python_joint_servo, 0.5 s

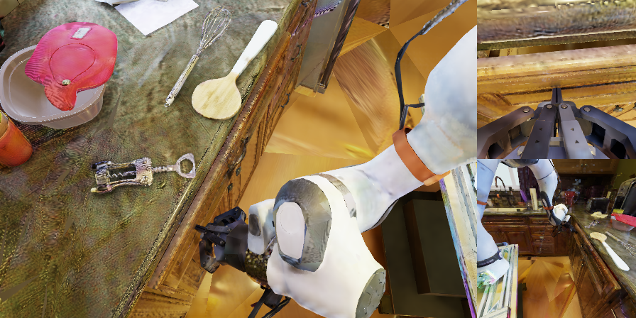R joints 11 33 8 -113 -103 143 134, 674 147 -93, 68 -33 -65, -45 -89 -2, 0. Camera 593 288 514, 3 -45 -89, -100 -7 0
arm.servo_j([0.187, 0.583, 0.146, -1.975, -1.800, 2.501, 2.339])
arm.gripper.move(0.000)

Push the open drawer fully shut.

arm.servo_j([0.173, 0.660, 0.136, -1.870, -1.784, 2.510, 2.269])
